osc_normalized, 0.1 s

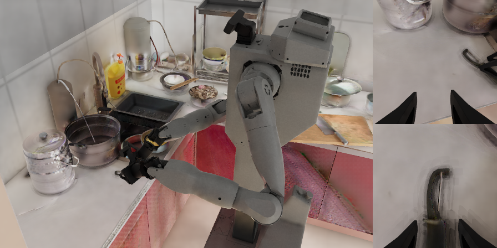R 527 302 231, 49 45 -74, 48 -85 -19, 46. L 446 476 373, 79 -20 -58, -25 -97 -1, 37. Camera -241 1476 1434, 31 -76 -56, -93 -38 0

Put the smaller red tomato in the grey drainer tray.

[-0.019, -0.039, 0.024, 0.000, 0.000, 0.000, -0.03, 0.000, 0.000, 0.000, 0.000, 0.000, 0.000, 0.15]
